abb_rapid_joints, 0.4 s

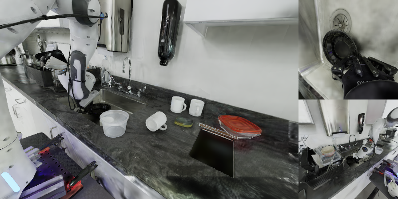R joints 0 40 29 -126 -109 157 24, 300 -462 -112, 5 -42 -91, -14 90 -42, 12. Camera -461 -2 336, 48 -80 -35, -84 -54 10
MoveAbsJ [0.4,39.5,28.6,-125.7,-108.7,157.1,24.5], vmax, fine, tool0;
g_MoveTo 12.4;

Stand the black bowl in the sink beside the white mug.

MoveAbsJ [0.1,39.8,28.6,-126.0,-108.8,158.0,24.3], vmax, fine, tool0;
g_MoveTo 4.1;
